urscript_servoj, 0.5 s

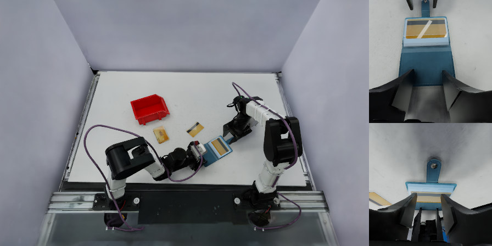R joints 9 106 71 -59 -5 66, 289 -210 39, -7 8 -99, -84 -55 1, 45. L joints -63 111 30 62 -1 0, 204 -79 20, 45 -83 -32, -88 -48 0, 50. Camera -164 9 946, 51 0 -86, 0 -100 0
servoj([0.1524, 1.8422, 1.2479, -1.0379, -0.0875, 1.1450]) # right
rq_move(133) # right
servoj([-1.0977, 1.9304, 0.5303, 1.0760, -0.0174, -0.0066]) # left
rq_move(121) # left

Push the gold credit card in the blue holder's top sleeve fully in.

servoj([0.1556, 1.8384, 1.2120, -1.0301, -0.1603, 1.1778]) # right
rq_move(134) # right
servoj([-1.0971, 1.9347, 0.5304, 1.0446, -0.0163, -0.0075]) # left
rq_move(120) # left
